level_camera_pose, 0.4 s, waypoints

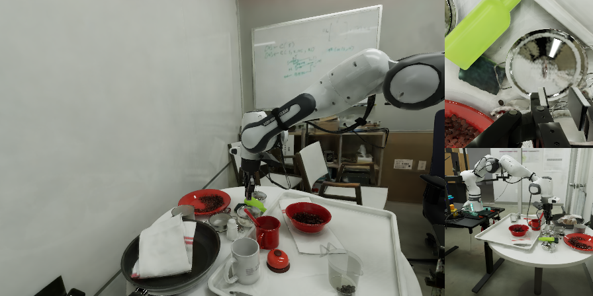R 76 411 802, -11 99 -1, 7 0 -100, 22. Camera 527, -2 24 97, 100 7 0
R519603450489599499507500400022

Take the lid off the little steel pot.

R519617452489599498515500401022
